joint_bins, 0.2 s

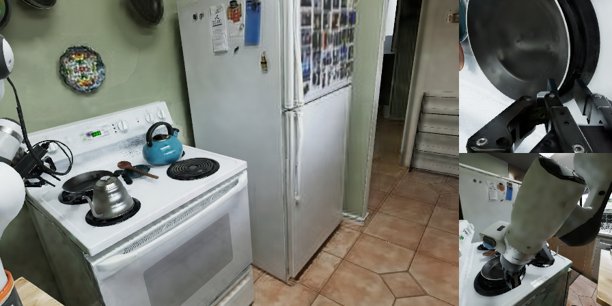R joints 49 34 10 -106 -68 141 32, 423 552 86, 58 -1 -81, -80 19 -57, 25. Camera -78 -605 555, 78 51 -37, 52 -85 -8

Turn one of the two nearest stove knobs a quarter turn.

99 115 146 119 163 169 94 72
